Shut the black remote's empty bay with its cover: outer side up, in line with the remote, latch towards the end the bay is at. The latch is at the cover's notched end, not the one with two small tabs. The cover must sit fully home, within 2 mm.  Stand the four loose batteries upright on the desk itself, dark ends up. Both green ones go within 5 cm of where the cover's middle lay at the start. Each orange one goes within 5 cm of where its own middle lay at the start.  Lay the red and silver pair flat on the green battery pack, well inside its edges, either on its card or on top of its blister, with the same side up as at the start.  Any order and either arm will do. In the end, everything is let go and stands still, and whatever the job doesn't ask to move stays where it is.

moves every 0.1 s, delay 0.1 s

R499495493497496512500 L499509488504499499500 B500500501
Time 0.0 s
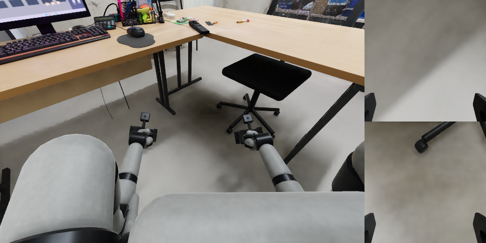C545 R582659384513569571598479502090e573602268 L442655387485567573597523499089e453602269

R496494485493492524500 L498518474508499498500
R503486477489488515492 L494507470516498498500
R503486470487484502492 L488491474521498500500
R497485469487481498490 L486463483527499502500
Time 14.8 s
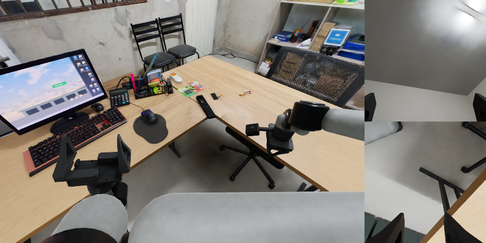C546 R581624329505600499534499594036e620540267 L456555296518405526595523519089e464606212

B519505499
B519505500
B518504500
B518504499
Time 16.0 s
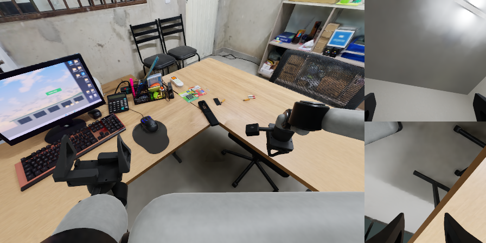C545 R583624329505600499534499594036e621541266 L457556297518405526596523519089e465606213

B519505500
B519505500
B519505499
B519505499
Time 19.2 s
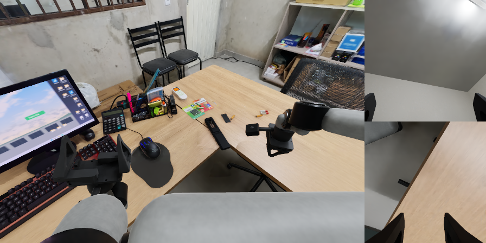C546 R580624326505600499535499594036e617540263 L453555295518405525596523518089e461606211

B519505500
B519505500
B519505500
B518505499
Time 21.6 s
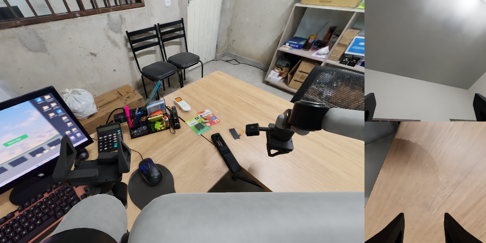C546 R581623329505600499534499594036e619540266 L455555296518405526596523519089e463605212

B519505499
B519505500
B519505500
B519505499
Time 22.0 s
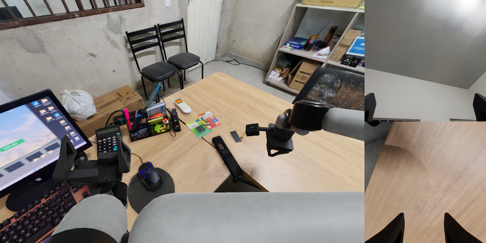C546 R582628328505600499534499594036e621545265 L456560295518405526595523519089e465610211

B519505499
B519505500
B519505500
B519505499
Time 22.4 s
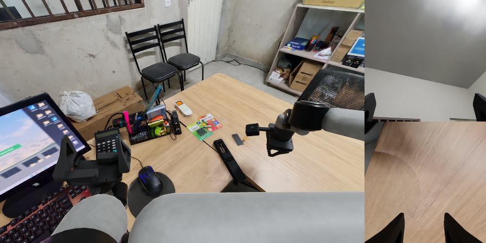C545 R578625327505600499534499594036e616541264 L452556295518405526595523519089e461606211

B519505499
B519505499
B519505499
B518505500
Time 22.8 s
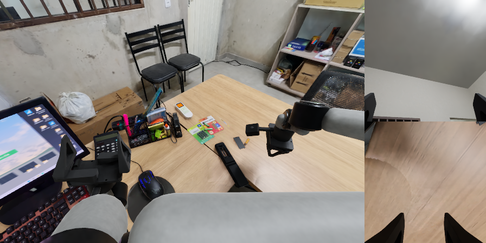C546 R581624329505600499534499594036e620540266 L456556296518405526595523519089e464606212

B518505500
B518505499
B519504499
B519504499
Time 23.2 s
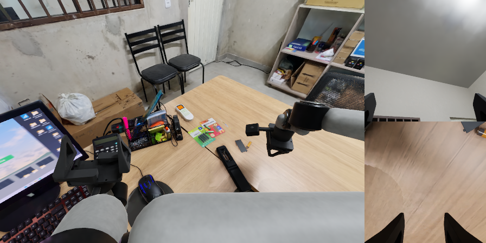C545 R579627330505600499535499594036e617543267 L453558298518405525596523518089e460609214

B519504500
B519505500
B519505499
B519505499
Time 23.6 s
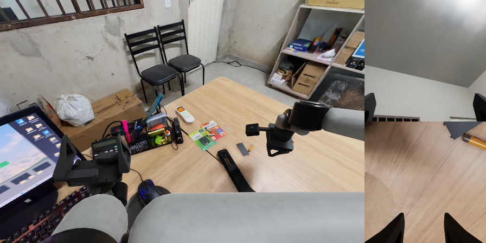C546 R578625328505600499534499594036e616541265 L452556296518405526595523519089e460606212

B519505499
B519505500
B519505500
B519505499
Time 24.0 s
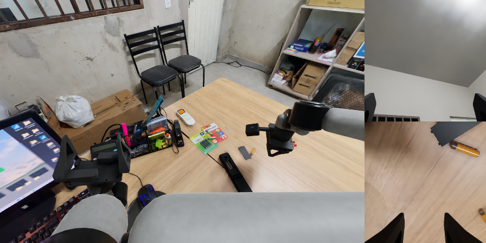C545 R581624329505600499534499594036e619540266 L455555296518405526595523519089e463605212

B518505499
B518505499
B518505500
B519505500
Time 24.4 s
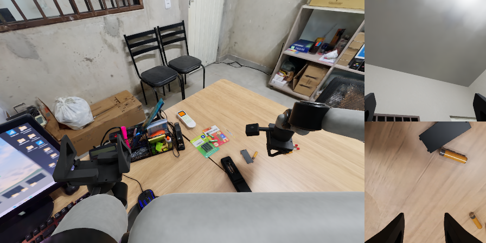C546 R583624326505600499536499593036e619541263 L456556296518405525596523517089e462606212

B519505499
B514503500
B509502500
hold
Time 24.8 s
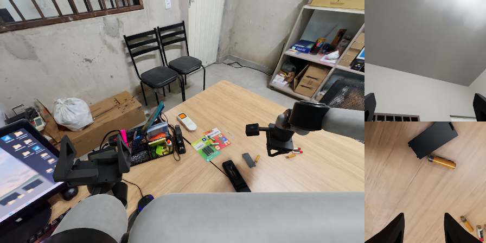C546 R581622327505600499534499594036e619538263 L455553294518405526596523518089e463603210

hold
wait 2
R508498501499496498500
R516497503498491495500
R528502505497488492500
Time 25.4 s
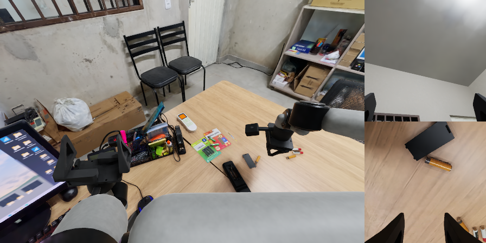C546 R582622327507600498528500596036e619537263 L455553294518405526596523518089e463603210

R538506508498488490500
R535507506498490492500
R532509504498491493500e499490499
R535511505498490492500e499492500
